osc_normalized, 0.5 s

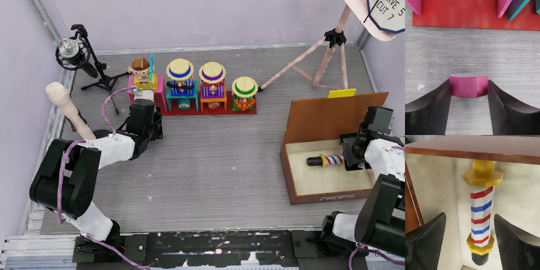R 257 -395 57, 35 -27 -90, -94 -7 -35, 57. L 378 209 48, 77 1 -64, 1 -100 1, 40. Camera -167 13 957, 49 3 -87, -2 -100 -4

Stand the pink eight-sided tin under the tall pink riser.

[0.000, 0.000, 0.000, 0.000, 0.000, 0.000, -0.30, -0.004, 0.002, -0.004, 0.006, 0.005, 0.001, 1.00]
